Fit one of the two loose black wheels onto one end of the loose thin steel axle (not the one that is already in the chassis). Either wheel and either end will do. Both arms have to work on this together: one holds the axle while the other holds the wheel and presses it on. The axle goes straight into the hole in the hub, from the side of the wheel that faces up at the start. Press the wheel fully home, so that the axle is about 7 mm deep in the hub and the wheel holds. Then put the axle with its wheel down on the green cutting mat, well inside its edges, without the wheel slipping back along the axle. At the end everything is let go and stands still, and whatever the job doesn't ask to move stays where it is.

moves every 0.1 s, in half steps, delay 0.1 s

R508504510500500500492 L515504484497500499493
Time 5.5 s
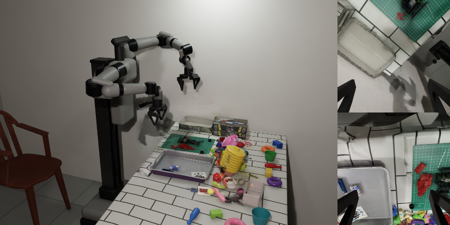C520 R484660645502600500536499593089e407598609 L531631713501600499408500460090e488558771

R518506519500502500492 L527512469492500496493
R530512536501504502486 L547524442487498494489
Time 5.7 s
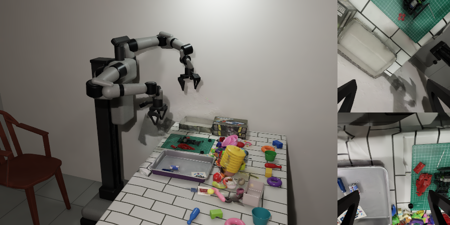C520 R485661648502600501536499593081e409602609 L534631711502600496409500459083e489559770

R541516543500506500491e546536509 L560534430485498493493e524518449
R546518551502506499487e553528513 L570546422481498488489e525526446
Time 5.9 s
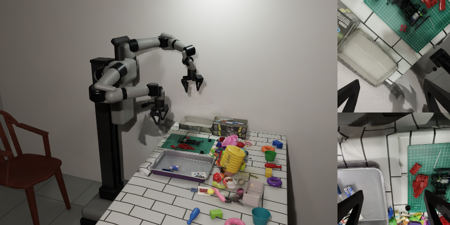C520 R488664653500600500537500593071e413606610 L541634704506599490410501457075e492561766

R553512551499506498491 L565554421479498489493
R553518551499506498486 L564564424476496487489
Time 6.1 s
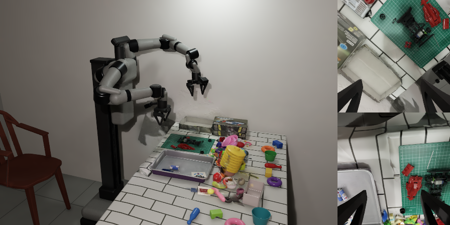C520 R493665657501600500540499592062e418611612 L549638697511598482410502456068e494564761

R544530556500506500491e554532521 L560578430476494487493
R540538551500508500487e552518521 L551592441474494488489
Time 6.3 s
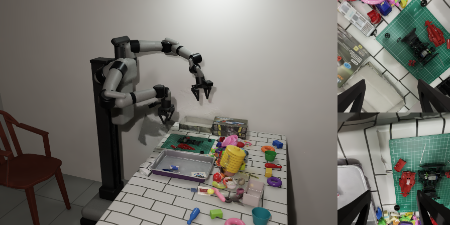C520 R497669663500600500541500591053e423615614 L556645690517595474412503453061e497570759

R542534546499508498492 L545598443472496487493
R542538544501508497487 L536606457471494485489
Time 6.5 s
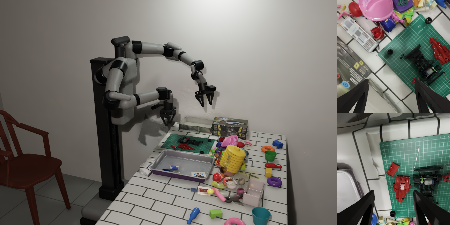C520 R501672667501600500544500590044e428618616 L561654684522591464412503452053e500578758

R530552547501506502491e543520525 L530612466471492485493
R521562539501508504486e538510522 L518620479469492486489
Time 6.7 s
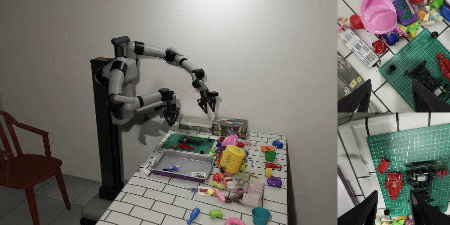C520 R504678672500600500545500589035e432621619 L565664680529584455414503449046e502586759

R524560530501510502491 L511624490469492484493
R524556519499510498487 L498622501469492484489
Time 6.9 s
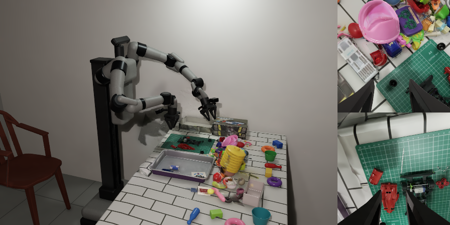C520 R507684675500600499548500588025e435624621 L568674677536575445415502447039e502596760

R509564520502508499492e519510517 L493622515469490486493
R495564515503504503500e514498510 L489604523480492490500
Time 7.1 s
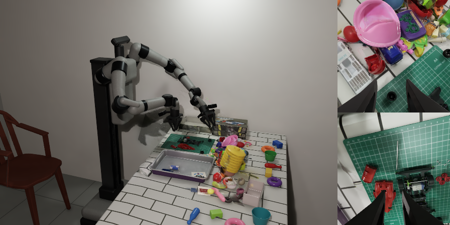C520 R508688677501600500550500587019e436625623 L568683677541568439416502445034e502603762

R502546499 L485584523490494495500
R515520495 L490548512495498498500
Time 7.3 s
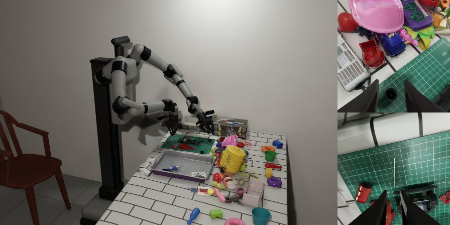C520 R507696678499600501551500586016e437626624 L566696681545563436418500443032e500612763

R504516501 L495526504
R502510499e508488499 L497510497
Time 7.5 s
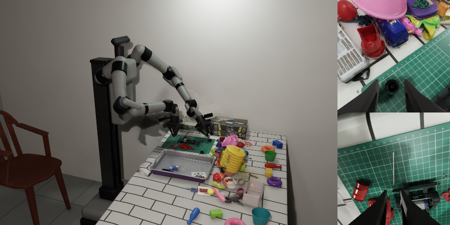C520 R508697678500600500551499586016e438626625 L566699683546562437418501442032e500614764

R499506498e508486497 L497502491
R499502496 L494500489
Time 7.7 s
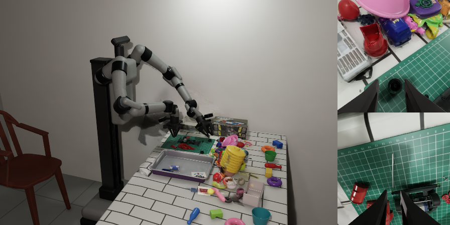C520 R507699678499600500550500587016e438626625 L566698683546562437418501442032e500614764

R504498494 L495500491
R502500495 L495500493
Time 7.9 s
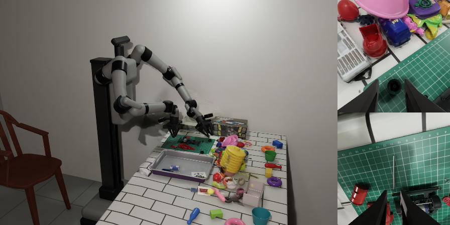C520 R507698678500600500550500587016e438625625 L566698683546562436418501442032e500614764

R503500497 L495500493
R503500497 L497500492
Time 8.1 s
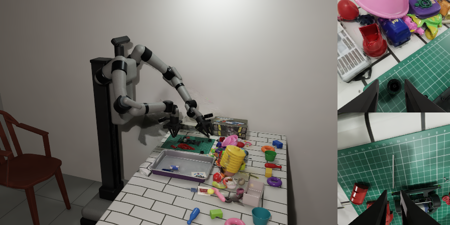C520 R508698678500600500551500586016e438625625 L566699683546562436418501442032e500615764

L498500494
L498500494
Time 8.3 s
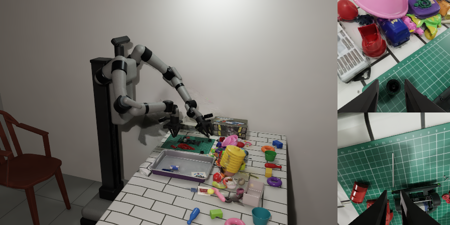C520 R508698678500600500551500586016e439625624 L566698682546562436418501443032e500615763

hold
hold
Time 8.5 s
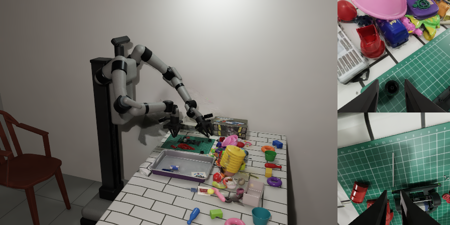C520 R508698678500600500551500586016e439625624 L565699681545562436418501443032e500615763

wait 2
R498510501 L500506500
R498520501 L502512499
R496530501 L502522499
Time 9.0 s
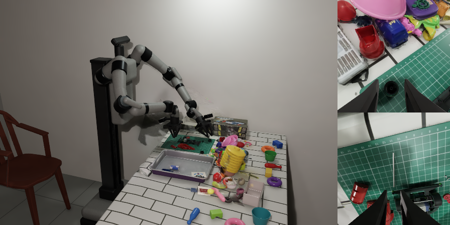C520 R508699677500600500551500586016e439625625 L566699681545562436418501443032e500615763

R496536506 L501526497
R495536508 L499524498
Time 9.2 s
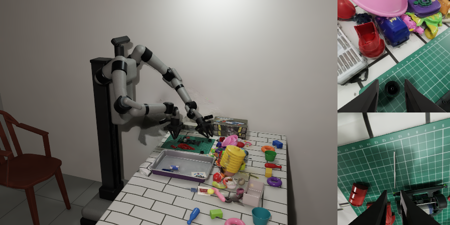C520 R509702677501600500552500585016e439626625 L566701681546562436418501443032e499617762

R495530508e507506508 L499518498
R496520506e506500504 L502510499
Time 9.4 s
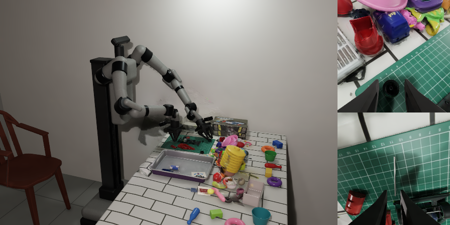C520 R508706678500600501552499585016e439628626 L566704681545562436418501443032e499618760

R497512503 L502506499
R504504501 L500504500
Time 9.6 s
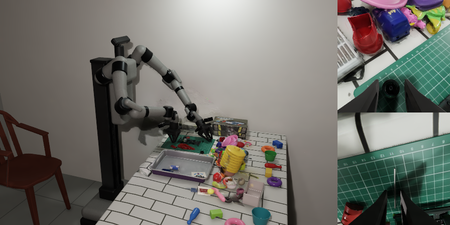C520 R507708678499600501551500586016e439628627 L566704681545562436418501443032e499619760

R502504499 L500506500
R502504499 L501504502
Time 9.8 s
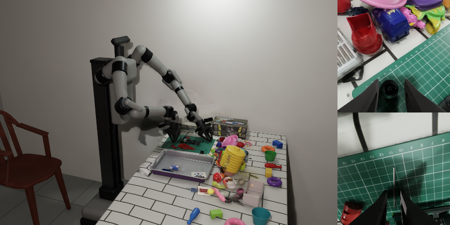C520 R507708678500600501551499586016e439628627 L566705681545562436418501443032e499619760

hold
hold
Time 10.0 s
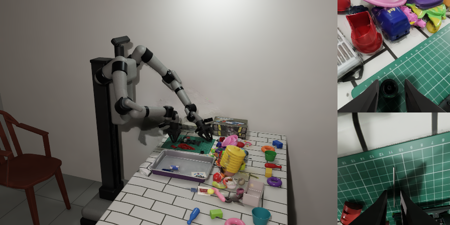C520 R508708678500600501551499586016e440628627 L566705681545562436418501443032e499619760

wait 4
R499502498498500501493 L503502503500500500494
R499500498498500501493 L506504504500500500494
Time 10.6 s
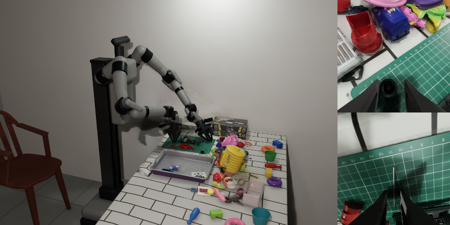C520 R508708678500600500551500586013e440628627 L566705681545562436418501443029e499619760

R499500498500500500487 L504504505500500500471
R499500498500500500492 L500502500500500500474
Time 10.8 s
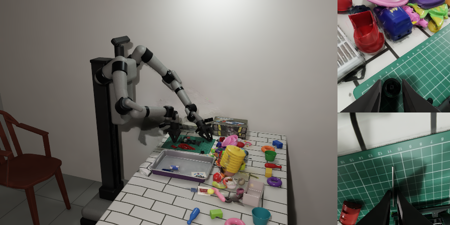C520 R508708678500600501551499586004e440628627 L567705681545562436418501443023e499619759

L499502498500500500480
L499502498500500500480
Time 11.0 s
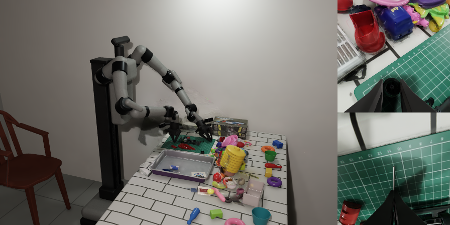C520 R508708678500600501551499586000e440628627 L567706681545562436418501443021e499620759

L500502500500500500480
hold
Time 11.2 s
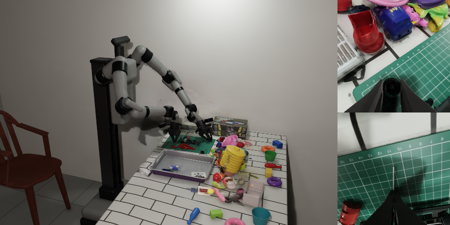C520 R508708678500600501551499586000e440628627 L566706681545562436418501443021e499620759

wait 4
R500480500 L498480494
R502460499 L496458489
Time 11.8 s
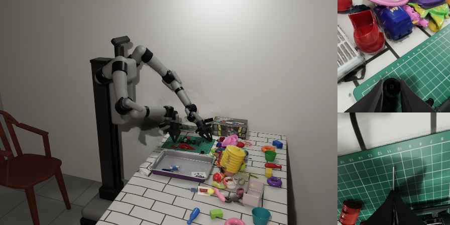C520 R508707678500600501551499586000e440627626 L566705681545562435418500443021e499619760

R513428495502490489500 L484442485495514510490
R528406488503482473500 L479436489490526520490
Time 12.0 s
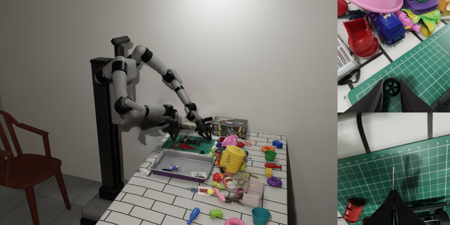C520 R507704679501600501550499587000e439626625 L564702678542561433416498445021e499617761

R537402480506476464500 L465446498489532527490
R539410479507472461500 L451458499486536531490
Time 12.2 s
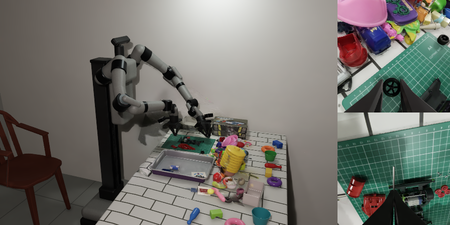C520 R510694678511599504543491590000e437621622 L561696677530562427411489455021e500613763

R546422475507472459500 L436466493484538533490
R549430476508472459500 L428474496486538533490
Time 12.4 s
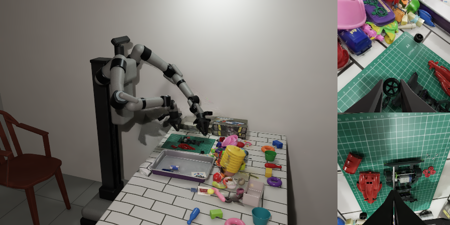C520 R515685676525597509532483593000e434616619 L555692676511560421408476469021e500610766

R550444480508470459500 L428476494484538531490
R548452480507470461500 L425480493484538531490
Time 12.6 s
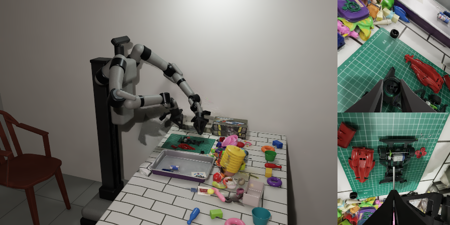C520 R522677673541589517515475596000e431613617 L544689674488553416409461489021e501609766

R546466487507472461500 L431490497486536531490
R543478495509470461500 L431494497486538531490
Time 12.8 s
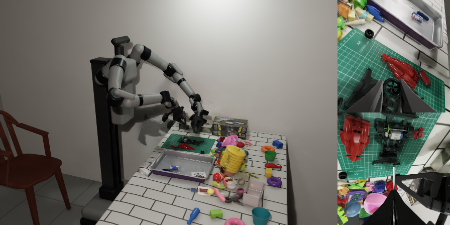C520 R528672670553582523501472596001e430614616 L538687675471546416413451503021e501610766

R534494505510470464500 L435496492486538533490
R530502506509474467500 L442498491487536530490
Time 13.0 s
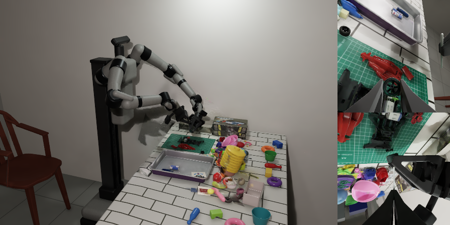C520 R531671671560573532486470594000e429616616 L531687675454538419421442518021e501612762

R523512511508482474500 L460494489487530524490
R519514518506486481500 L473494489490524520490
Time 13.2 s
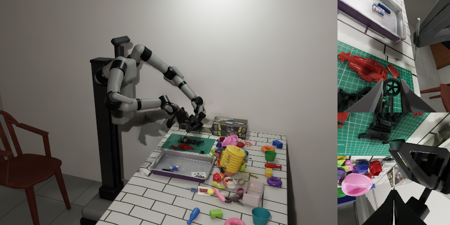C520 R533673670564567537477470593000e428619617 L527686674442529424429436529021e501614758

R512514521505492490500 L483492489494514513490
R507514521503496497500 L490490489498506507490
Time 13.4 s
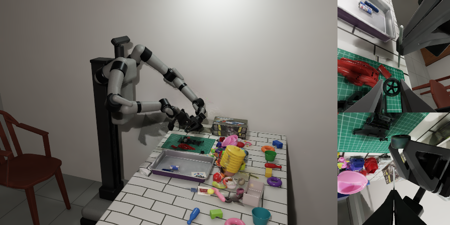C520 R535674671566563540473470592001e428621618 L526686673437525426433434534021e501615754

R504506516 L494492494
R500502513 L499496496
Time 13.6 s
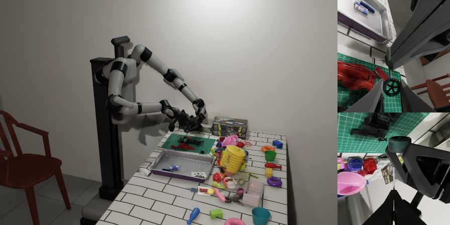C520 R536675672566563540473470592000e429622618 L525685673436524427435433535021e501616753

R499498509e499510503
R499498509
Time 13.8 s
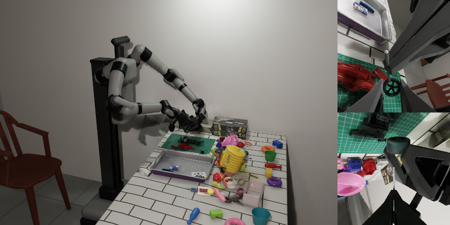C520 R535676672566563540473470592000e429623618 L525685673436524427435433535021e501616753

R500498506
R502496506
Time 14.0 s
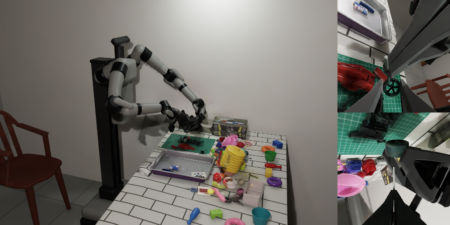C520 R535676673566563541473470591001e429624619 L525685673436524427435433535021e501616753

R502496506
hold
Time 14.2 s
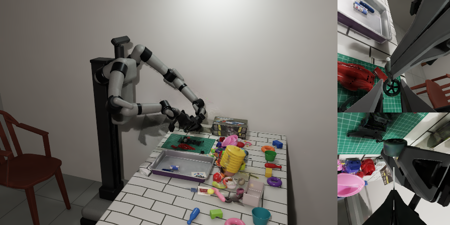C520 R535676673566563541473469591001e429624619 L525685673436524427435432535021e501616753

hold
hold
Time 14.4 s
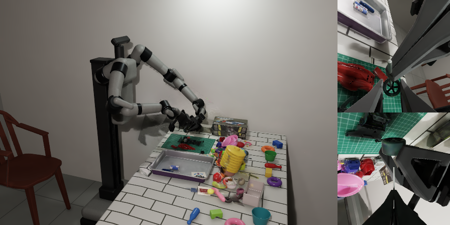C520 R535676674566563541473469591001e429624619 L525685673436524427435432535021e501616753

hold
L503498501
L504498501501500497490
L507496502503500497490
L511492502505500496490
L513492502505500496490
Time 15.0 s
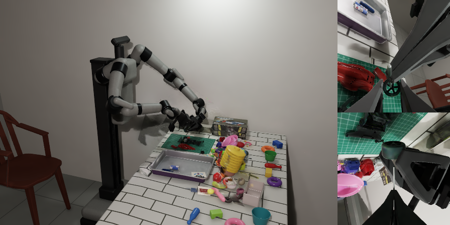C520 R535676674566563541472469591001e429624619 L526684673436525427435432534021e501615753

L513492502505500496490
L506496500
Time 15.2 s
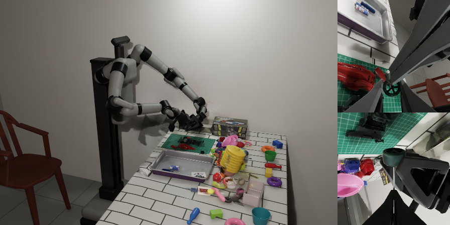C520 R535676674566563541472469591001e429624619 L526683673436526428434432534021e502614753

L505500502
L503504503
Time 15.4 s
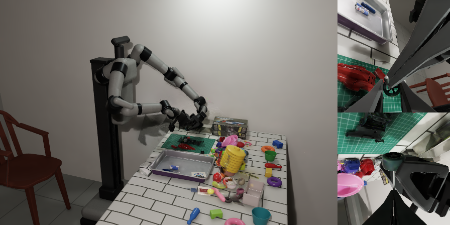C520 R535676674566563541472469591001e429624619 L527682672436527428434433534021e502613752

L503504503
L501504502
L501504502
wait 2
L503504503501500497490
L503504503503500497490
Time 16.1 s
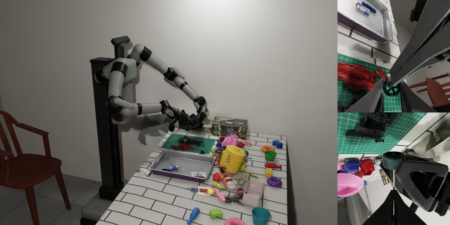C520 R536675674566563541472469591001e429624619 L527683673436527428434433533021e502613752

L504500501
L504496501503500497490
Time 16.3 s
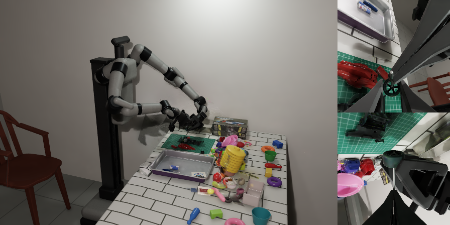C520 R536675674566563541472469591001e429624619 L528683673437529428433433532021e502613752

L504496501
L504494501
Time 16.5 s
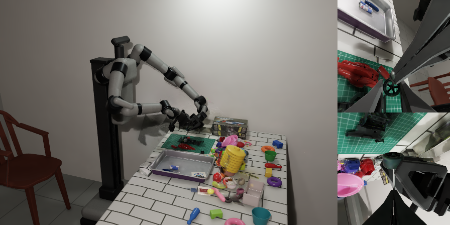C520 R536675674566563541472469591001e429624619 L528683673437530428432433531021e502612752

L503494501
L502496499
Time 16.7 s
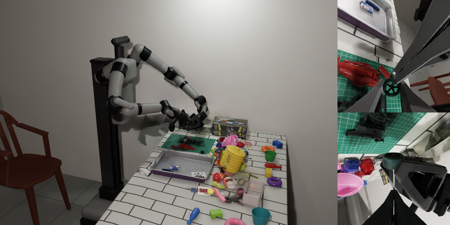C520 R536675674566563541472469591001e429624619 L529683673437531428432433531021e502612752

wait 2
L498498501
L496496501
L500494500
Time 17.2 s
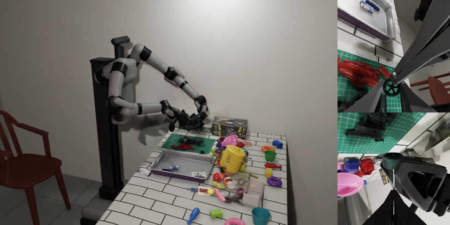C520 R536675674566563541472469591001e429624619 L529683673437531428432433531021e502612752

L502494499
L503496501
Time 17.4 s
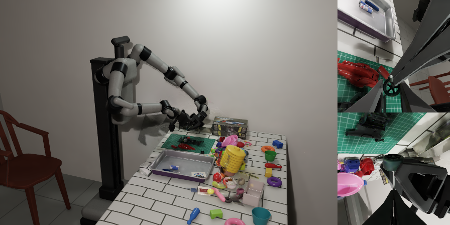C520 R536675674566563541472469591001e429624619 L529682673437531429432434531021e502612752

L504494501
L504496501
L503496501
